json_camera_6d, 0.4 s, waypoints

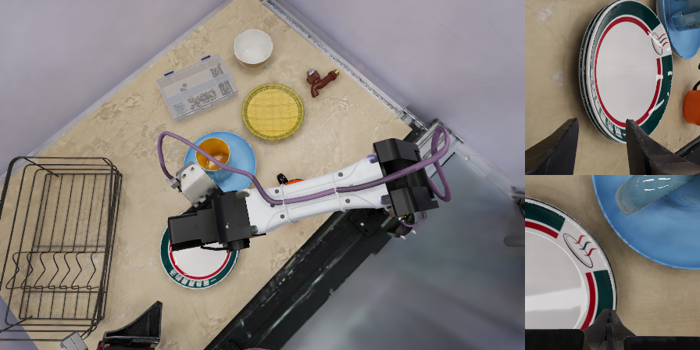R -98 92 664, -33 -12 94, 73 -66 17, 0. L -238 291 611, -10 -73 68, 49 -63 -60, 36. Camera 767, -1 -24 -97
{"right": {"position": [-0.098, 0.092, 0.664], "rotation": [-0.597, -0.740, -0.309, 0.731, -0.661, 0.170], "gripper": 0.000}, "left": {"position": [-0.238, 0.291, 0.611], "rotation": [-0.866, -0.269, -0.422, 0.490, -0.629, -0.603], "gripper": 0.036}}

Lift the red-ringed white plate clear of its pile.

{"right": {"position": [-0.095, 0.099, 0.700], "rotation": [-0.605, -0.738, -0.299, 0.732, -0.663, 0.156], "gripper": 0.000}, "left": {"position": [-0.238, 0.291, 0.611], "rotation": [-0.865, -0.270, -0.422, 0.491, -0.629, -0.603], "gripper": 0.036}}
